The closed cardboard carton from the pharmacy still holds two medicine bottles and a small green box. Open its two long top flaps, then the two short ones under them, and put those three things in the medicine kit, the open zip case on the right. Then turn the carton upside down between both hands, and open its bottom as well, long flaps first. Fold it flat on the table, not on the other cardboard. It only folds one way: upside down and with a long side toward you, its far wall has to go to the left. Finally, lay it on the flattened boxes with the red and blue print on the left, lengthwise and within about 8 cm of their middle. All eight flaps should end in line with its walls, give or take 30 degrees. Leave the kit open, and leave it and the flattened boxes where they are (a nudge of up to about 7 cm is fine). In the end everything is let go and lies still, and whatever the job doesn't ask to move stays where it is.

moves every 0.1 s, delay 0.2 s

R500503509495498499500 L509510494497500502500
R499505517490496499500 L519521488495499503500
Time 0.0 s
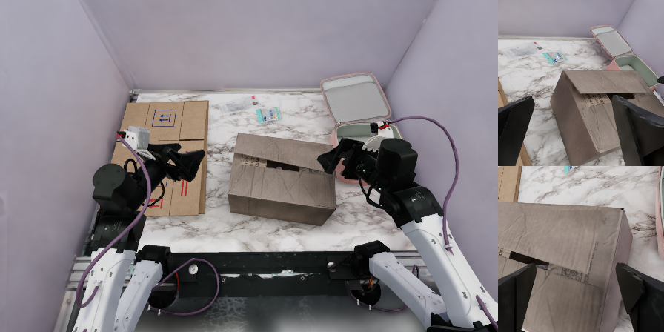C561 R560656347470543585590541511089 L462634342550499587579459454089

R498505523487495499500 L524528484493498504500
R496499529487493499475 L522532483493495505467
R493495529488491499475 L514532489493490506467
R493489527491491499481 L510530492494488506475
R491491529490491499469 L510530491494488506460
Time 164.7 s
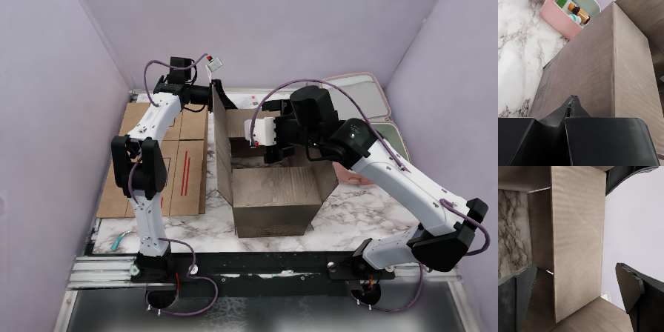C561 R511637358434554552495427569088 L492655390598520506518434427000

R469519525502500503500
R473514521503500503500
R479507520502500503500
R487495518503500503500
R492474514505500506500
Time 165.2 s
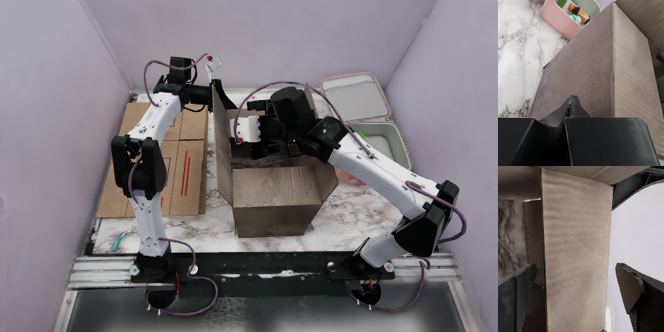C561 R503645366435555552494428569088 L492654390598520506518435427000

R493456511507500508500
R496444510509500511500
R497442509510500511500
R499458507507500508500
R500458513508500510500
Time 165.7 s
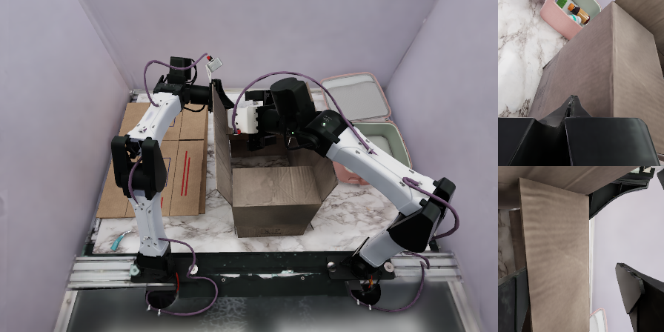C561 R501637369431549554498425566088 L492654390598520506518435427000

R500456520510500511500
R500456522510500512500
R497455532511500512500
R494459539510500511500
R492467537509499509500
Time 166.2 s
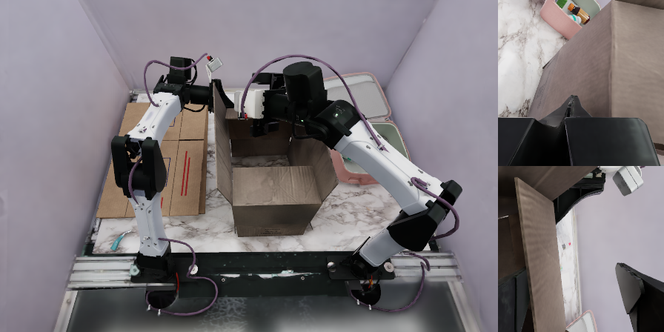C561 R503625373428538557506421561088 L492654390598520506518435427000

R492475541507499507500
R492480542506499505500
R492464535505499504500 L496489515503500498500
R494453523503499502500 L492478530506500497500
R501466495502501499500 L489466531509500495500
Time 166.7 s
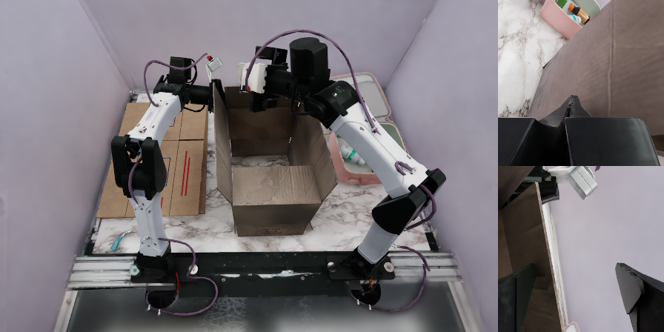C561 R502616388425529560513418556088 L492654390598520506518435426000

R510489472500503496500 L485463520508500494500
R517523458495505492500 L484462507507500494500
R513517463497505494500 L490466502507501494500
R513501465502506498492 L493459501511502494514
R514494466505507500492 L493454500513501493506
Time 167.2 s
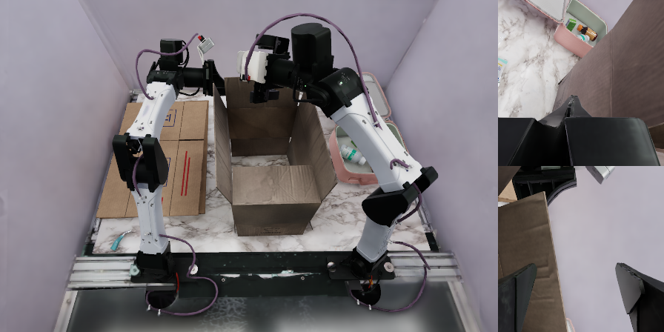C561 R503613385427533560510418557088 L488643401598515512518444419000

R514500462504507500494 L491445499515501493505
R511496469504506501500 L491449497515500494500
R511492470505506503485 L494446491515500494516
R511494469504507504485 L497441486517499494517
R511501462503507504489 L500436483518499494513
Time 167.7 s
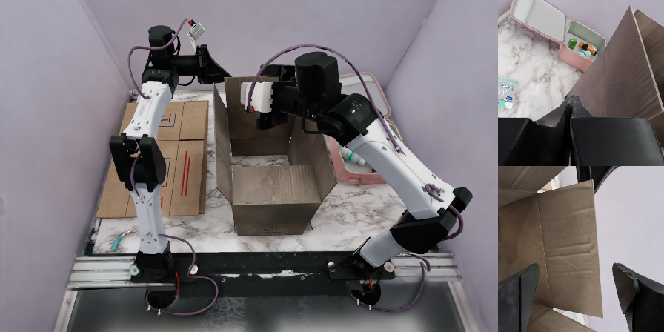C561 R508617370430537561506418557079 L486632405599507514515452414004

R509497469502506504500 L499445483516499495500
R510494470503506505484 L505452477513498496528
R511495470502507506484 L510456471511498497528
R511504463501506504489 L515457464511498497521
R509501469501506504500 L513462469509497497500
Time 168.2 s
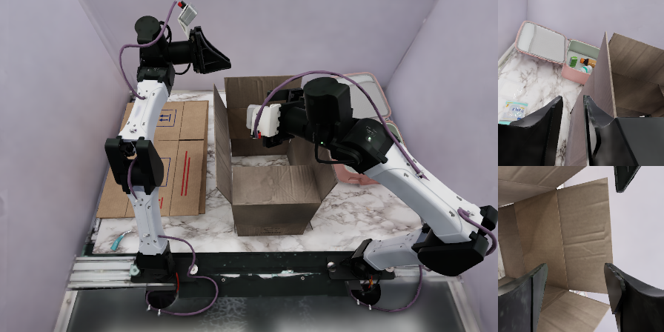C561 R511618357431536563507417555063 L486618403599499514513465407026

R511499471501506505484 L518472466507498499525
R512501470500507504484 L519483466504499501525
R513508463499506503488 L520492464500499503519
R511505470499506503500 L517496470499498504500
R515507471498507502483 L516501468497499506517
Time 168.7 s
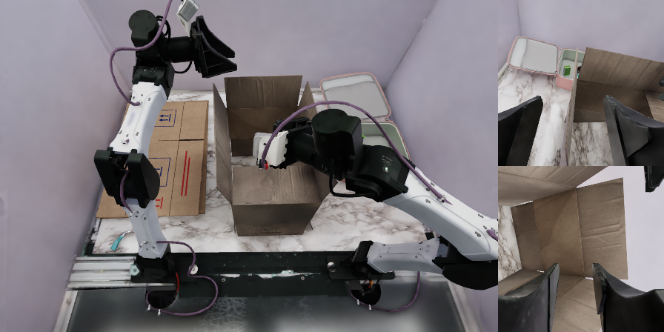C561 R514621341431535563507416554036 L491606389599497511510475404071

R516510471498508501483 L514508466495500508517
R516516464497507500487 L516513461493501510512
R515514471497507499500 L513510466495501509500
R518514473497509499487 L512510462496501510500
R520515473497510499487 L510511459495502511500
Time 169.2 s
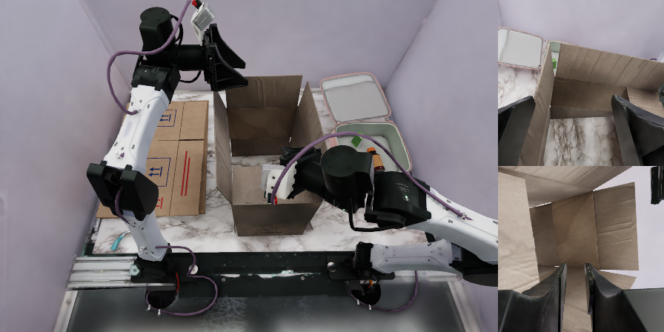C561 R517623326429535562507417555019 L499607377600505507508472404088

R520520466496509498492 L511516454494503513500
R519518475497509498500 L509513459495503511500
R522520479496510498496 L508518458494504512500
R524524480496511497500 L506521458493504513500
R525529473496509496500 L508523454492505514500
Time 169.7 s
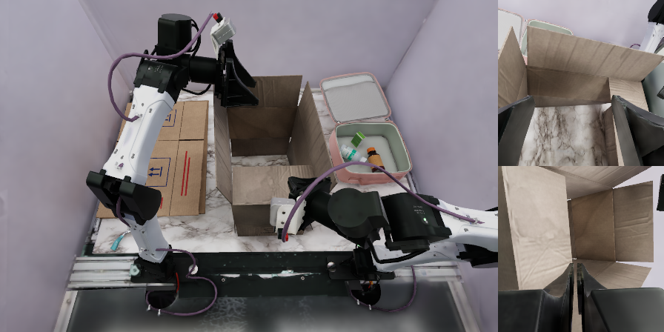C561 R520627312430538560505419558003 L504610366599515502506468405088

R522524479497509497500 L506519460494504512500
R524529487497511497500 L506523461493504512500
R526533492497512497500 L505524461493503513500
R527539489497510497500 L507528457492504514500
R522530492498508498500 L505524463493503511500
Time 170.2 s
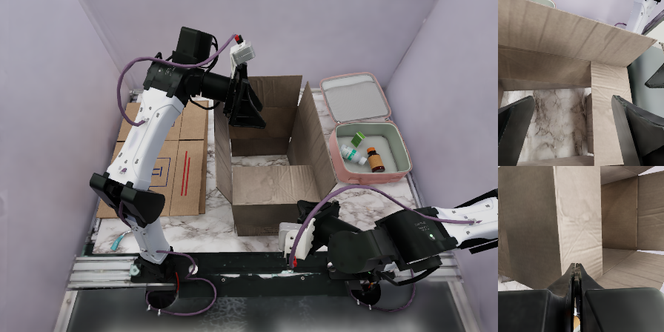C561 R527637302433546559502423563000 L509619353595529493506459409088

R520529499499508500500 L505527466492503511500
R517527506500508501500 L503527471493501510500
R515528507501507501500 L505526471493502510500
R511523506501506502500 L505523471493502509500
R506517504501505503500 L503517476495501507500
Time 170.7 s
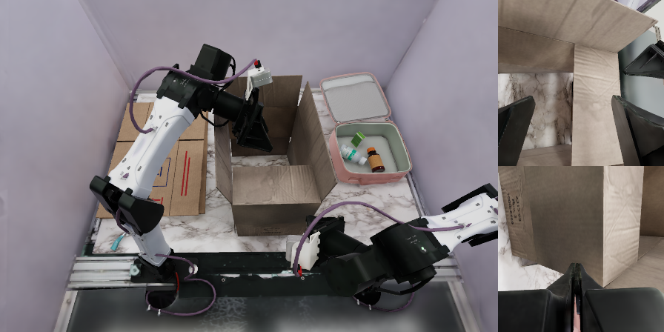C561 R534650298438553559500426567000 L513628341590540485507452413088

R502509503501504504500 L499512483496500506500
R499503507501504504500 L497505488498499504500
R497499510501504505500 L497500492
R497499512502503504500 L496500492
R497501512502502502500 L497499492
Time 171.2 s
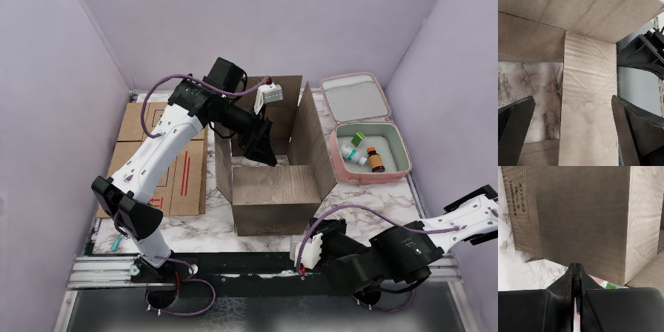C561 R537656299440553559502427568000 L515634336587546481509448415088

R496500510 L497499491
R495501510 L497499492
R495501509 L497500494
R496501506 L498501497
R496500503 L499503499
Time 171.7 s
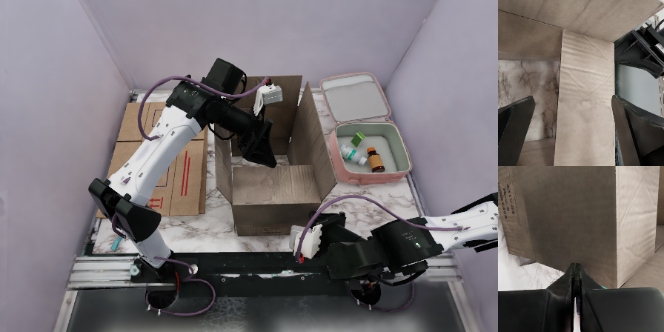C561 R537656304440552561506427568000 L515633334587546482509448415088

R496500501 L500504500
R497500501 L500502501
R497501501
R498500501
R499500502
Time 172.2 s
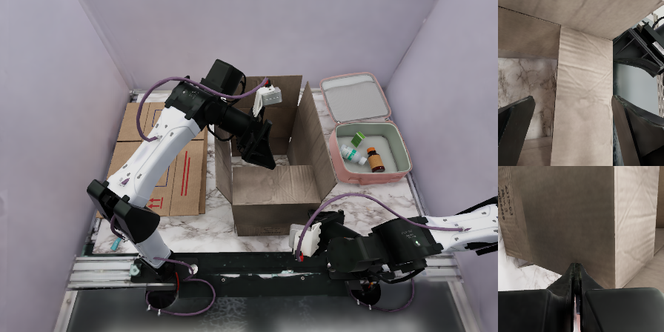C561 R536657305439552560505427568000 L514634334586547481510448415088

R499500502
hold
R501499502
R501499502
R502498502
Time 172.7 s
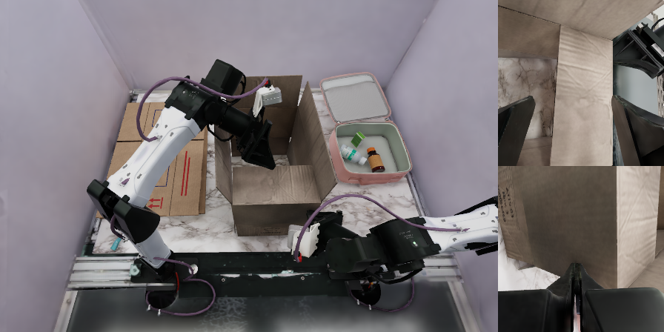C561 R536657304439552560505426568000 L514634334586547481510447416088

R501499501
hold
hold
hold
hold
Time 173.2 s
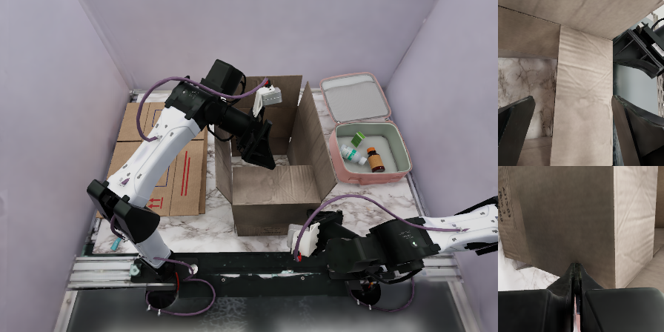C561 R536657305440551562505426567000 L514634334586547481510447416088

R500500501 L513509500499501499500
R500500503 L525517498498502499500
R500500503 L526518499
L533522497
L536522498
R498501498 L537522497
R498501498 L541523496502498498500
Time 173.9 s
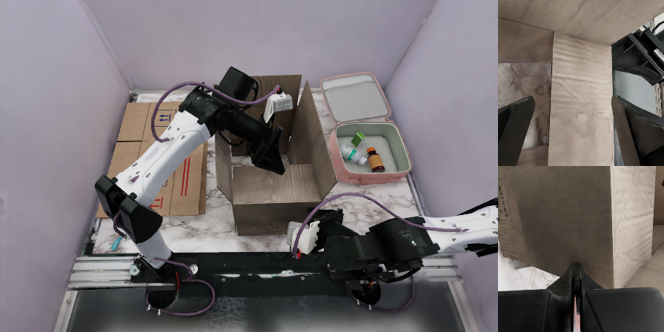C561 R536656306441551563506425566000 L521638332586546477508445417088

R499501498 L543523498502497498500
R499501498 L540522500502497498500
R499501498 L530514497502497498500
L518506494503497498500
L508500490503497498500
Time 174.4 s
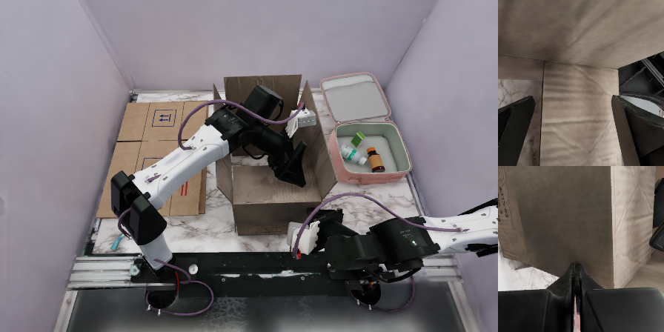C561 R536656306440550562506425566000 L535646327585546476507444417088

L504495486503498498500
L501477488503498494500
L499460492502498491500
L497447494502498487500
L497439494501499484500
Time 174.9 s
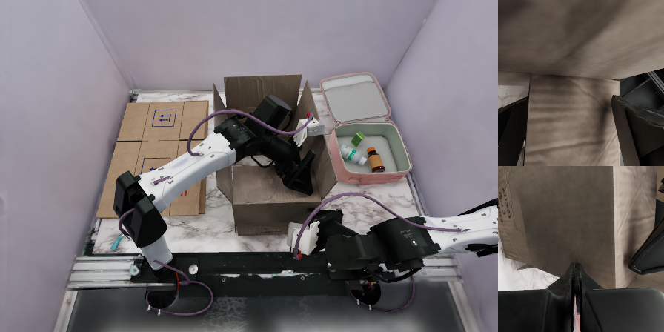C561 R536657306440551561505426567000 L538648323585547477509443418088

L497435485500500481500
L496432475500501478500
L496440475500502479500
L496449468500502481500
L499458462499503484500
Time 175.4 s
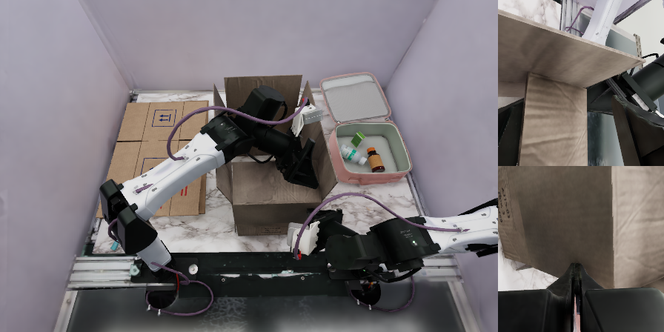C561 R536657306440551561505426567000 L538633321591535480505441420088

L501471465499503488500
L501475462500502491500
L501478462501500493500
L501469470501500495500
L500459481501500496500
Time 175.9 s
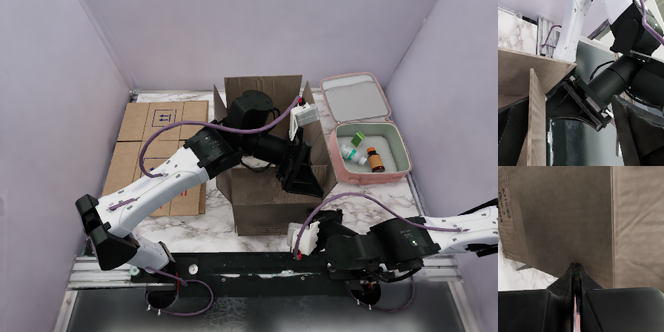C561 R536657306440551561505426567000 L537622310595523477495439421088

L499458496501498497500
L493469505502489500500
L488492509501481505500
R499490489501501503500 L484506514501476509500
R498481477502502505500 L480503514502474508500
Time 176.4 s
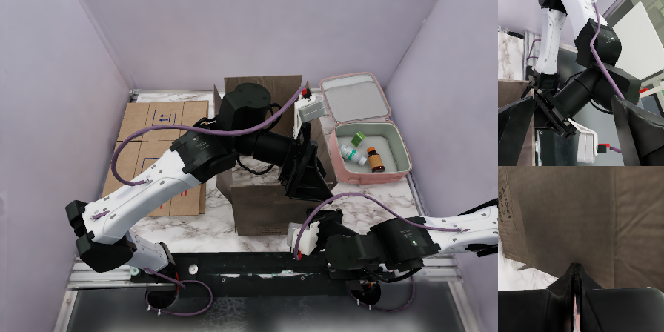C561 R536657306440551561505426567000 L537608303596518478493441419088

R499477474502503506500 L481499512503477505500
R499462484502507511500 L482499514503478504500
R503455497503511515500 L483501515503479504495
R503445502504511518500 L484503517503479505500
R503453502504508516500 L486503514502483504500
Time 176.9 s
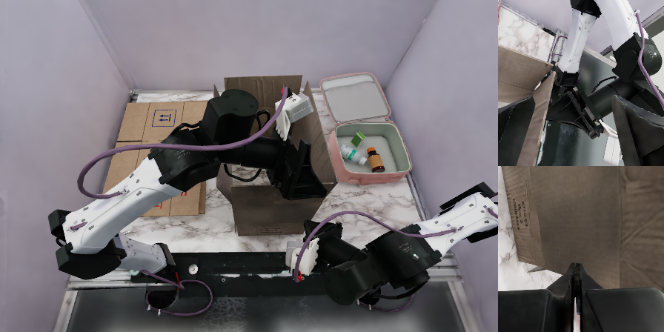C561 R533652297436548560506425566000 L532609306596527502518443420088

R502454504504508515500 L485501514502483503493
R503454505504508514500 L483498515503482503494
R501445504505508516500 L480496516504480503495
R501453504504507514500 L482494513504484501500
R504454507504507514514 L480491515504483501493
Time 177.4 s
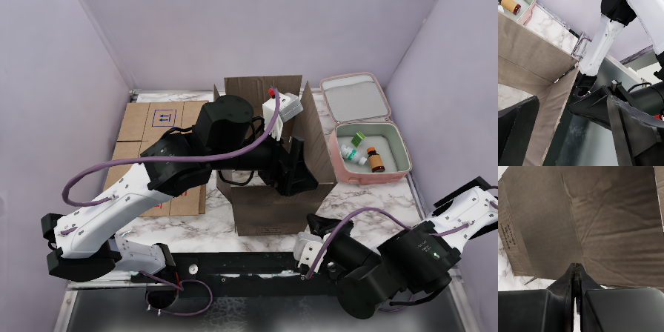C561 R531637296434535566525427563000 L528612311592534520537446424078

R505454510504507514507 L478489516504482500493
R505446510504507517507 L475488518505480501495
R504454508504506514500 L479488514505484500500
R504454511504507514508 L477486515505483500493
R505452514503507515508 L475487516505482500493
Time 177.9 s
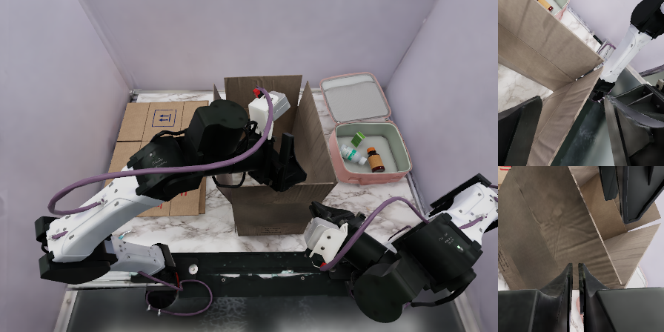C561 R531622297433522571541431560006 L522613316584539537553451431072

R506446518503508517506 L471487518505480501494
R508454516501506515500 L476488514504484500500
R512454523500507516512 L474487515505483500492
R512457527499507515512 L473488516505483501493
R511456532499508516508 L469488518505481502495
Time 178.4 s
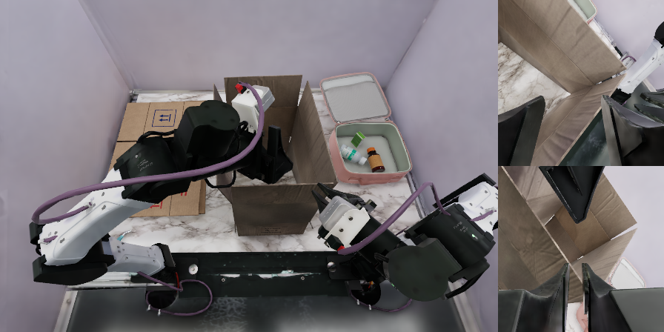C561 R531608301435509576555438555014 L515612320575542551566455440064

R507466522500504512500 L474488515504484501500
R504468523499501512512 L473489515504483501495
R504470527498500513512 L471491516504482502495
R506469536497502514509 L468492519505480502500
R503473526497499513500 L473491516505483501500
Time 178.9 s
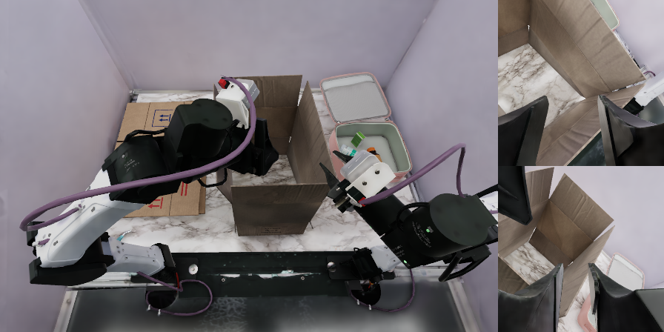C561 R535598312446502584571448547031 L508611325564543564577460450056

R497478524496496513512 L472493517505482502500
R494485526495495512512 L470492517505481502500
R497487535493498513509 L467491519505479502500
R494490524494495511500 L472492516505482502500
R489495523493494511506 L473495516505482502500
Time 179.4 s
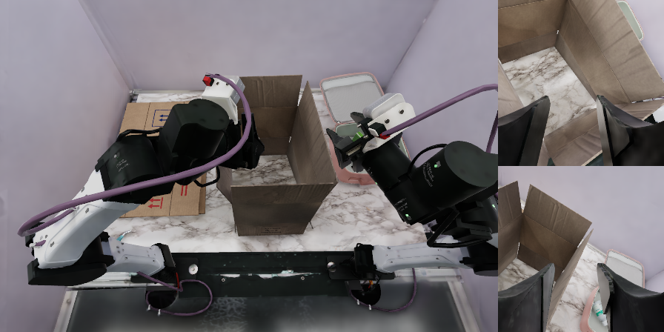C561 R542590328459498591584461537047 L500610329550544574586466462054

R488498525492494511506 L473498517505481503500
R494497534491498513505 L471499519505479504500
R495494524493497512500 L475499517504482503500
R491498522492496512500 L475501518504481503500
R490501524491497512500 L474503519504480503500
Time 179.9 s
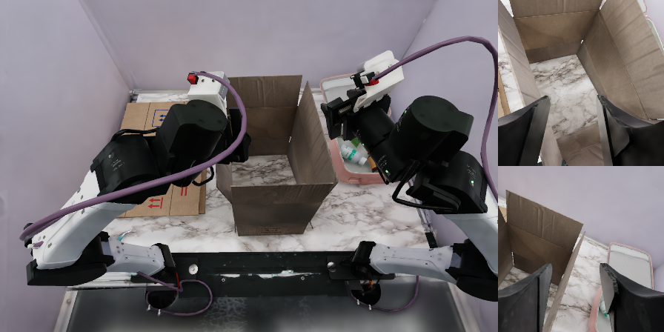C561 R542592344467503594590472533053 L492610333535544583593471476054

R493502533490501513500 L472504520505478504500
R494501525492500511500 L477504517504482504500
R491505523492500511500 L478510517504481505500
R493506523491501511500 L479515518504480505500
R495506530491504512500 L478518520504478506500
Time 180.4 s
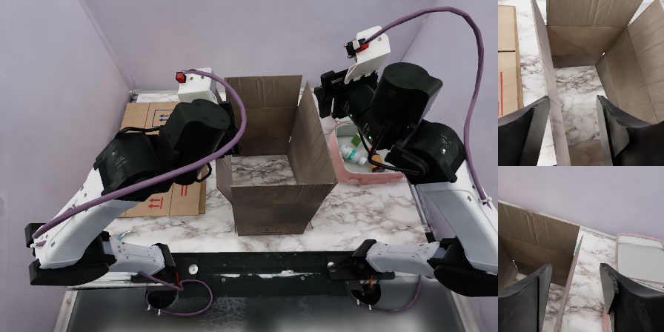C561 R541597357473512595594484529053 L486611338519542589596474492054

R496503524493503510500 L481513517504481505500
R494509523492503509500 L485506513504486503500
R494511523491503509500 L488503508503490502500
R496509527491505510500 L489502506503493502500
R497509523492504508500 L490502505502494502500
